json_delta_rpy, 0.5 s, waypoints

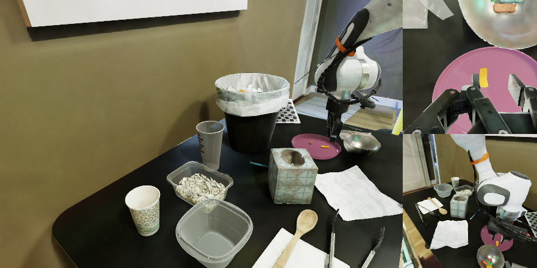R 455 -362 60, -2 0 -100, -47 88 1, 42. Camera 221 604 543, 63 -62 -46, -72 -69 -4

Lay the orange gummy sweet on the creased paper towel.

{"arm": {"position": {"x": 7.4, "y": 3.8, "z": -1.7}, "rotation": {"roll": 0.1, "pitch": -1.5, "yaw": -0.5}}}
